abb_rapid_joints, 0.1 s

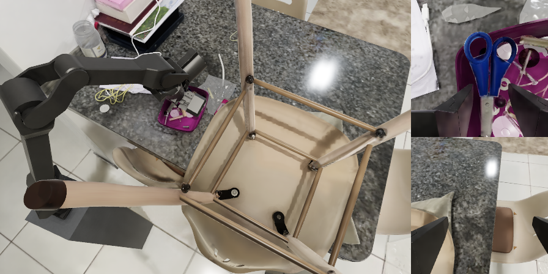R joints 1 69 74 -46 0 0, 348 -391 277, 76 2 -65, 2 -100 0, 86. L joints -29 117 82 -37 -21 -17, 419 243 32, 42 18 -89, -8 -97 -23, 35. Camera 21 -10 648, 43 17 -89, 36 -93 0
T_ROB_R: MoveAbsJ [1.3,69.4,74.3,-45.6,0.0,0.0], vmax, fine, tool0;
T_ROB_R: g_MoveTo 86.0;
T_ROB_L: MoveAbsJ [-28.6,116.6,81.6,-37.1,-21.1,-17.3], vmax, fine, tool0;
T_ROB_L: g_MoveTo 35.5;

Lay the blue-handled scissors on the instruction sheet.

T_ROB_L: MoveAbsJ [-28.3,117.3,81.6,-36.5,-20.9,-17.2], vmax, fine, tool0;
T_ROB_L: g_MoveTo 36.2;
